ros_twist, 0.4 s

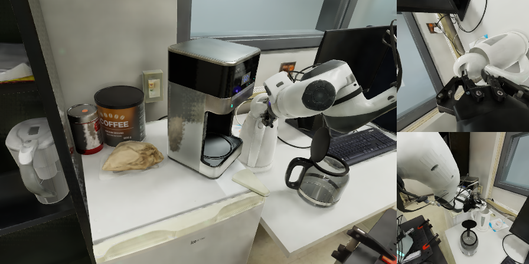R 636 -171 269, 70 -46 -54, -33 46 -82, 46. Camera 159 506 659, 66 -53 -54, -59 -81 7

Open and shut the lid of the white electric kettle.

twist: {linear: {x: -0.006, y: 0.007, z: 0.000}, angular: {x: -0.21, y: -0.13, z: -0.01}}
gripper: {position: 0.036}
